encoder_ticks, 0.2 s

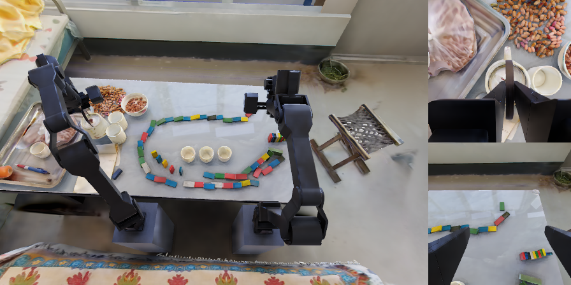R joints 1 69 73 -44 1 1, 349 -227 272, 76 0 -65, 0 -100 0, 86. L joints 32 109 105 -68 1 1, 367 454 169, 27 16 -95, 51 -86 1, 7. Camera -149 -39 845, 50 -1 -87, 2 -100 2
2061,2833,2880,1545,2056,2058,86,2407,3292,3247,1275,2054,2058,7

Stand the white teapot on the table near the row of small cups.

2061,2833,2880,1545,2056,2058,86,2408,3294,3276,1252,2055,2060,0
